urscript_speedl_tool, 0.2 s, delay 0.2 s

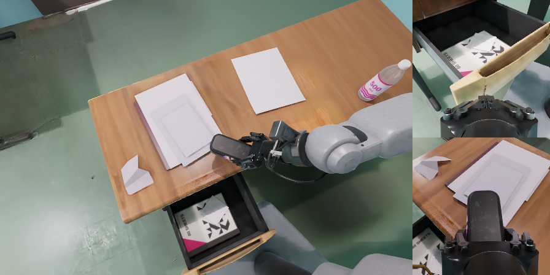R 95 662 196, -55 81 21, 36 0 93, 64. L -23 916 -217, 19 71 68, 96 1 -28, 0. Camera 1024, 1 94 34, 100 -1 0

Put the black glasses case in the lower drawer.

speedl(in_tool([-0.126, -0.235, 0.098, 0.22, 0.00, -0.30]), a=5) # right
rq_move(191) # right
speedl(in_tool([0.000, 0.000, 0.000, 0.00, 0.00, 0.00]), a=5) # left
rq_move(255) # left
